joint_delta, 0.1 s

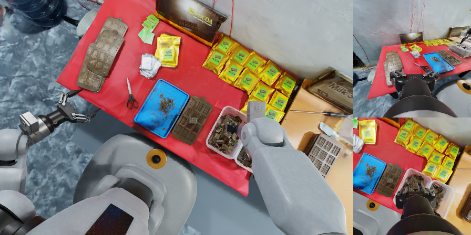R joints 63 72 -135 100 143 -31 4, 479 -204 110, 9 4 -100, 44 -90 1, 36. L joints 115 -80 -74 -136 -14 34 46, 296 330 122, 78 -22 -59, -27 -96 0, 102. Camera 355 -19 895, 6 3 -100, 50 -87 0

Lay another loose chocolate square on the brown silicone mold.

R510502497504502499493488
